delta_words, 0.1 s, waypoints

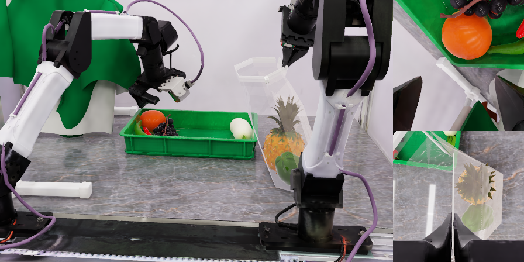R 200 202 998, -14 70 70, 98 18 2, 1. L -130 361 1275, 12 90 42, -59 40 -70, 84. Camera 489, 0 35 94, 100 0 0

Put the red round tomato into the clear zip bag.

R right 0 tipaway 0 close 1 L left 4 down 26 near 4 tipnear 3 tipleft 3 open 1
